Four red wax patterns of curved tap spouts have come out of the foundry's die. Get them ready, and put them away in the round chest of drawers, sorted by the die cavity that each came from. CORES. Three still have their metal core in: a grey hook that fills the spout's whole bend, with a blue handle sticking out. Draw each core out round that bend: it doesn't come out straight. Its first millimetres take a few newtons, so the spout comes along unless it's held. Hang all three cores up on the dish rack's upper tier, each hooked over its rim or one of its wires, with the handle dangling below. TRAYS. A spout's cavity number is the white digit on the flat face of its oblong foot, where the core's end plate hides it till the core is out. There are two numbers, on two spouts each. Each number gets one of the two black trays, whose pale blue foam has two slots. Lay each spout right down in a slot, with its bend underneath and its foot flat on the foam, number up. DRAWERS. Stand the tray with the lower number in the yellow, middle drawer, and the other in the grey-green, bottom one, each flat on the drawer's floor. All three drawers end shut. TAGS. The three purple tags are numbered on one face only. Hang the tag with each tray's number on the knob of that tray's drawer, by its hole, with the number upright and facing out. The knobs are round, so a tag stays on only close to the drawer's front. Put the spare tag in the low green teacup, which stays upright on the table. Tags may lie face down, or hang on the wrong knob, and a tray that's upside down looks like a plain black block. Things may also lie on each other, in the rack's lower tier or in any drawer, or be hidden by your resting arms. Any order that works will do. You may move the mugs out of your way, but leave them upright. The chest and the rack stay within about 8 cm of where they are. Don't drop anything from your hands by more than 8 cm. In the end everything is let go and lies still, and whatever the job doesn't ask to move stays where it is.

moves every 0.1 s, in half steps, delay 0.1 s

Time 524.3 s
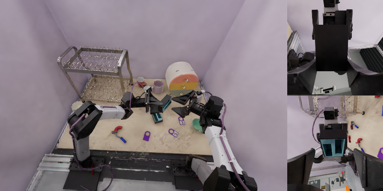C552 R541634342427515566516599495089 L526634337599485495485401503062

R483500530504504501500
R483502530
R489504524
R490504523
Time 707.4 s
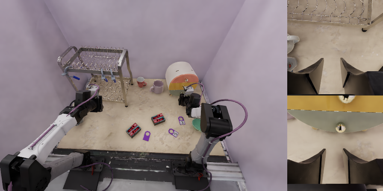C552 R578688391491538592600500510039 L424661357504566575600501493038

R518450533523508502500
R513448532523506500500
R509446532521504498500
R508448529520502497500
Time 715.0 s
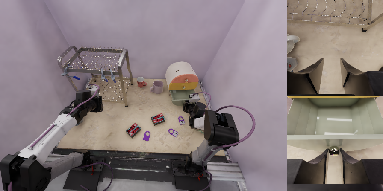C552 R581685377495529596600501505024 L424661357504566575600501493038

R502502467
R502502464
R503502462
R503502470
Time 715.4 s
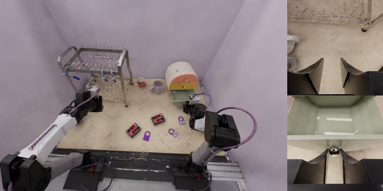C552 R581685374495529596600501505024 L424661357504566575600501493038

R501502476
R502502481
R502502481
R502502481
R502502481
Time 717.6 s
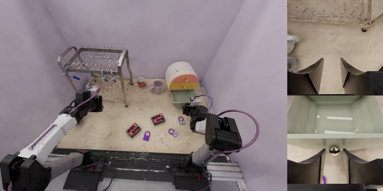C552 R582685371494530595600501506040 L424661357504566575600501493038

R491478438500490497500
R482482431496482495500
R459492434492466491500
R442504434487456490500
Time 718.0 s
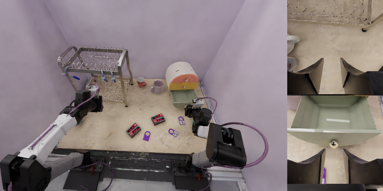C552 R582679363493527596600497509040 L424661357504566575600501493038

R430512437484448491540
R420522437482444491540
R410528443480440493536
R407530447480438493508
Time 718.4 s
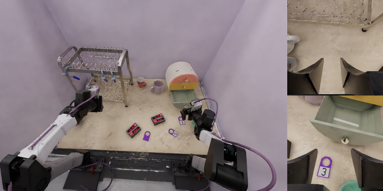C552 R574675356474529592595490530079 L424661357504566575600501493038

R405526456480438493505
R402516467485436494500
R404504478488436493500
R406502482489438494500
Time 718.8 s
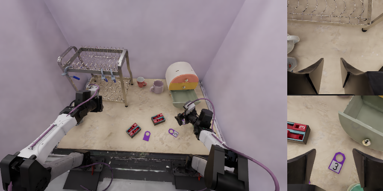C552 R562677351453537580583488555086 L424661357504566575600501493038

R403508482486438495500
R403516479482438497500
R403520479482440497500
R404520478482440497500
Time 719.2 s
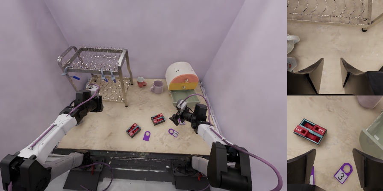C552 R549676350434542563564486576086 L424661357504566575600501493038

R404518475482442497500
R405518473482440497500
R406516469482442497500
R407516467484442495500
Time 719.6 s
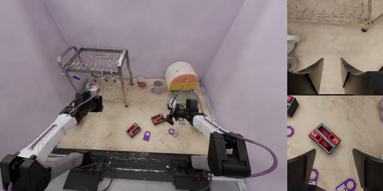C552 R534677350421549538537487592086 L424661357504566575600501493038

R407516460485442496500
R410516457484440498500
R412516454484440498500
R413514452484440498500
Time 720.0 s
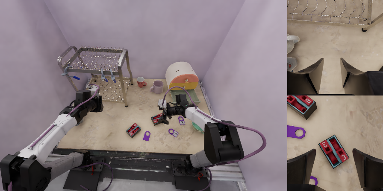C552 R523678348417553517513488598086 L424661357504566575600501493038

R412512447484442498500
R415510444484442498500
R418514443482442497500
R420516443481442496500
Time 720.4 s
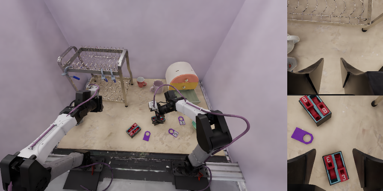C552 R510678344418557494484489598086 L424661357504566575600501493038

R423522442481442496500
R426524439479444494500
R434530438479446494500
R443530440479452494500
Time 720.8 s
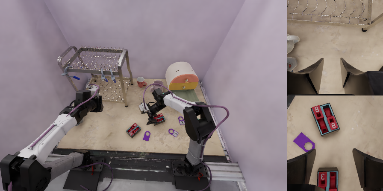C552 R497680341425559471457490590086 L424661357504566575600501493038

R456530442478460493500
R477522450480474493500
R485520456480480493500
R487520460483482492500
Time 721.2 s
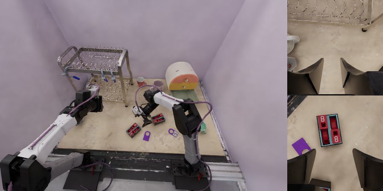C552 R489683336433559455440493580086 L424661357504566575600501493038

R484520465483482492500
R484524465483484492500
R489524462482484491500
R492524464484486491500
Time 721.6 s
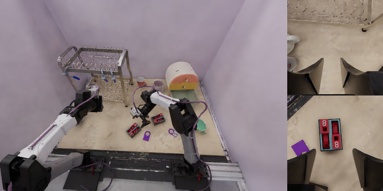C552 R486684335436559450435493576086 L424661357504566575600501493038

R491522468484486491500
R492522467484488491500
R497520470484490491500
R503518472484494491500
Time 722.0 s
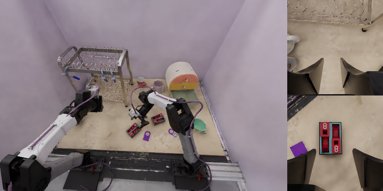C552 R483685333439558446431493572086 L424661357504566575600501493038

R506516475486496489500
R507516478486498489500
R506516479486498489500
R504514478484498491500
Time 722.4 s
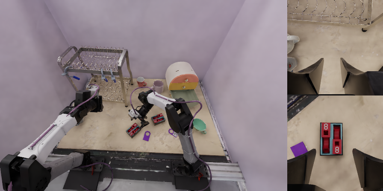C552 R483685333440558445430494571086 L424661357504566575600501493038

R503514480486498492500
R505508484489498494500
R503502490
R501496498
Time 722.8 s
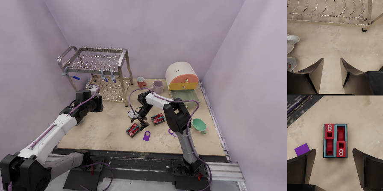C552 R484688330443557441429502570086 L424661357504566575600501493038

hold
R498498503
hold
hold
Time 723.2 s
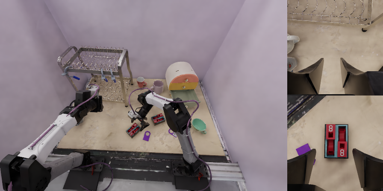C552 R484687330443557441429502570086 L424661357504566575600501493038

hold
R488508496500504503500
R477516490499506504500
R471522486499508504500
R470522480498508503500
R475510486498506506500
R477502490500506507500
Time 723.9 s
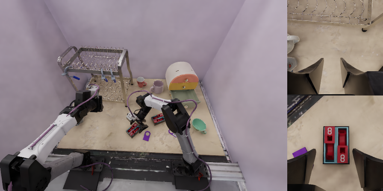C552 R481692328443558441429503571086 L424661357504566575600501493038

R479500492500506507500
R482500487498504506500
R479498484498504506500
R479496484498504506500
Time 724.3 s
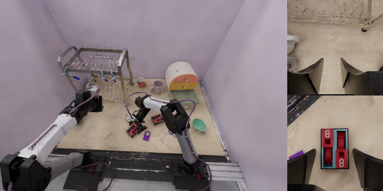C552 R480694327443558442430502571086 L424661357504566575600501493038

R482500484498504506500
R485496486498504506500
R487492490501502506500
R489488492502500504500
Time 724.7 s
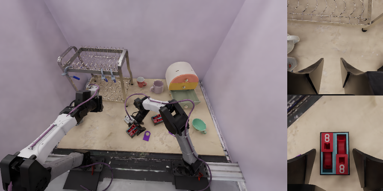C552 R478695325443558442430503572086 L424661357504566575600501493038

R490488493
R492488494
R494488495
R494488498
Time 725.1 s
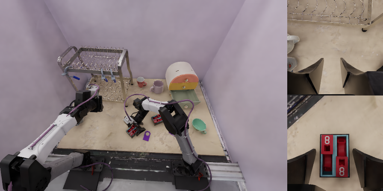C552 R477695325443558442430502571086 L424661357504566575600501493038

R497488498
R497488498
R497488498
R496486499
R496488499
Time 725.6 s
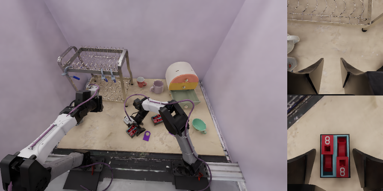C552 R477695325443558442430502571086 L424661357504566575600501493038

R498492499
hold
hold
hold
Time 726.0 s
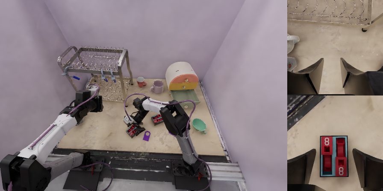C552 R477694325442557443430500572086 L424661357504566575600501493038

hold
R501502498498500499465
R501502498498500499465
R501502498498500499475
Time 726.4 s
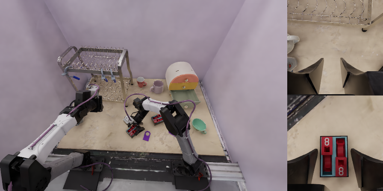C552 R477693325442557443430500572069 L424661357504566575600501493038

R501502498500500500491
R501502498500500500491
R500502500500500500491
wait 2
R500478500
R500452500
R506430509500504500490
R510410523500508500490
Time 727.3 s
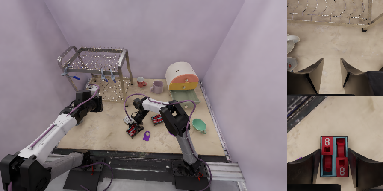C552 R477693324442557442430502572061 L424661357504566575600501493038

R520408550503520500490
R531418568501530498490
R534442561500528497490
R538454566498532496490
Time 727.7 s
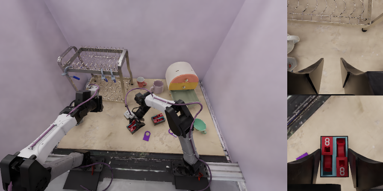C552 R481682331436557448438502578061 L424661357504566575600501493038

R538458569498534496490
R535458566500532497490
R542454577503536500490
R546452585506540499490
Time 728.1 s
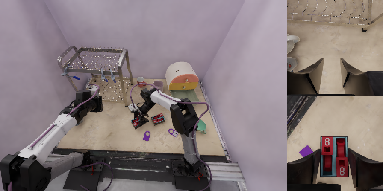C552 R486680337432557454449507586061 L424661357504566575600501493038

R540456577507536500490
R544456578507538500490
R548460579507540498490
R542468567507536498490
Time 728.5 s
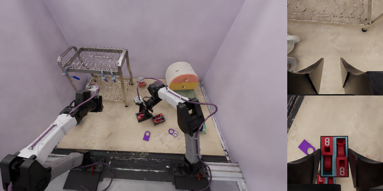C552 R494674347424558469467508594061 L424661357504566575600501493038

R551470568505540496490
R560472570506544495490
R552478561506536495490
R561476566508540493490
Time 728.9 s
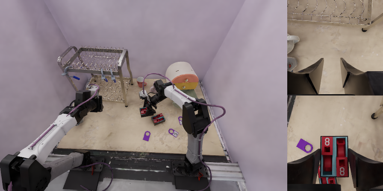C552 R500671354420557480483509598061 L424661357504566575600501493038

R567474568509544492490
R554480555509536492490
R561476558510542493490
R568472563510546493490
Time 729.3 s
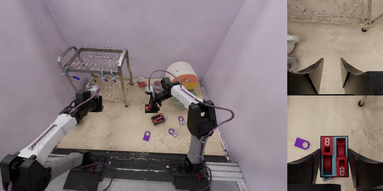C552 R509668360419558496502510600061 L424661357504566575600501493038

R582472564510554493490
R591466569512558491490
R597464568513560492490
R594464565513560492490
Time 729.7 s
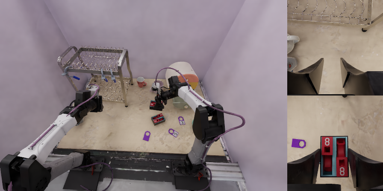C552 R519665364421560512522510597061 L424661357504566575600501493038

R594470561512562491490
R596472559512562491490
R597472561512562491490
R602472561513564492490
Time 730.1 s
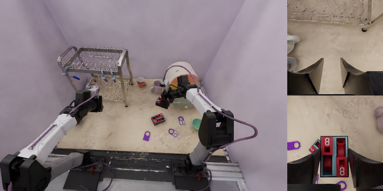C552 R531662368427561532547510588061 L424661357504566575600501493038

R603474563513564492490
R604478561514564491490
R608478563514564491490
R609480565514566491490
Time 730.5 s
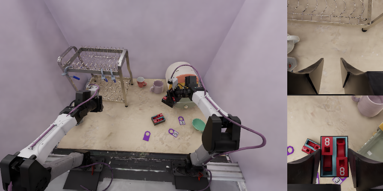C552 R543661372439562549568509573061 L424661357504566575600501493038

R612482567516566489490
R612484567516566489490
R614484568516566489490
R618484569517568490490
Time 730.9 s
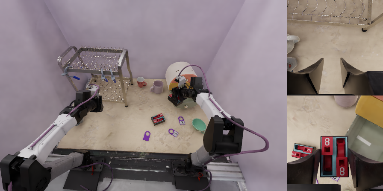C552 R556662376455564563585508552061 L424661357504566575600501493038

R618488569517568490490
R614492568517564490490
R591494559516550489490
R584498555514546491490
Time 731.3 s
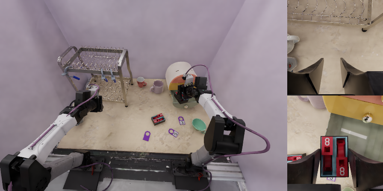C552 R568661381473563573595506529061 L424661357504566575600501493038

R579502552512540491490
R572502547512536491490
R570502547512534491490
R562498547513530490490
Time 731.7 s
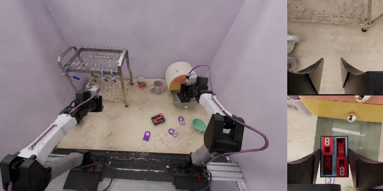C552 R574663384484562576599506516061 L424661357504566575600501493038

R552494544513524490490
R546494545513520490490
R542494547513518490490
R542492547513516490490
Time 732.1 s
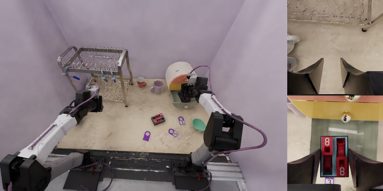C552 R576664385487563577599506512061 L424661357504566575600501493038

R540490550513516490490
R539486552514514491490
R536480555517514490490
R538474553517514490490
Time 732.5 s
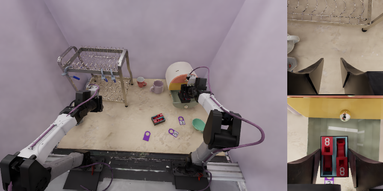C552 R576668386487564576599506511061 L424661357504566575600501493038

R537466550518514489490
R538464549518514489490
R540464547518514489490
R538466546518514489490
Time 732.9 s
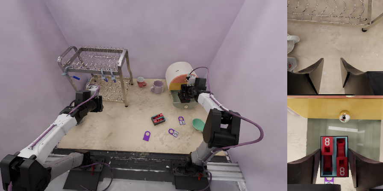C552 R576668387488564576599506511061 L424661357504566575600501493038

R538466546518514489490
R534468541517512490490
R524476528513508492490
R515486516508506496490
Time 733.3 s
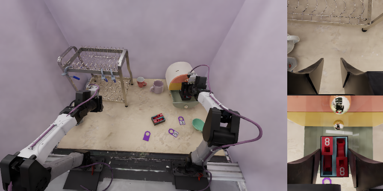C552 R579665391493560579600503507061 L424661357504566575600501493038

R508496506
hold
hold
R500504497
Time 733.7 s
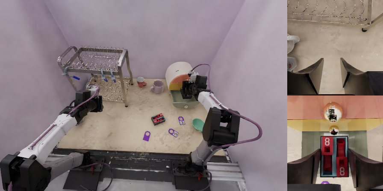C552 R581664393496558582600501505061 L424661357504566575600501493038

R498504496
R497504498
R497504498
R497504498
R497504498
R497504498
R498504496
R500502497
R500504497
R500502497
R500502497
R500504497
R498508496
R498514496
R498518496
R498524496497498500490
R498530496
R498532496
R498532496
R497530498
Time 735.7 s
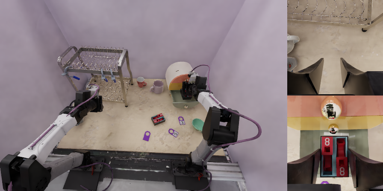C552 R581666393496559581600501505061 L424661357504566575600501493038

R497526498
R498526499
R497526500
R497524500
